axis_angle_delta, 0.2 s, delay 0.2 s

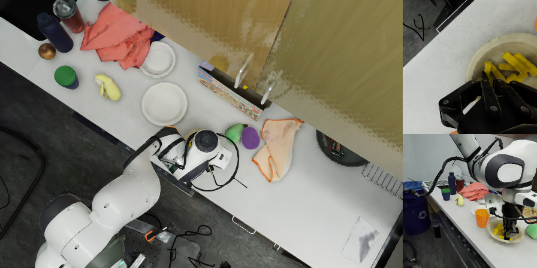R 489 -224 25, 0 0 -100, 77 64 0, 9. Camera 295 -286 1460, 19 7 -98, 36 -93 0

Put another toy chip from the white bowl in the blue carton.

position: -0.2 0.3 4.8; rotation: -0.18 0.70 -0.69 0.1; gripper: 0.0
